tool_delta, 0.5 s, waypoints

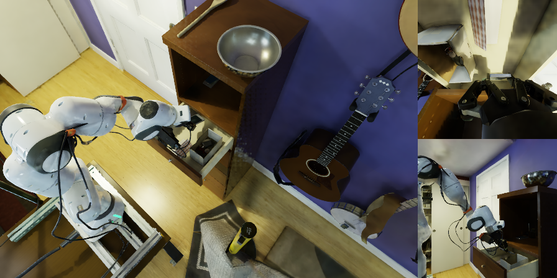R -90 1089 645, 36 86 36, -75 3 67, 53. Camera 1284, 0 89 45, 100 0 0

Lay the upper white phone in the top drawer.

R506501549499502504460
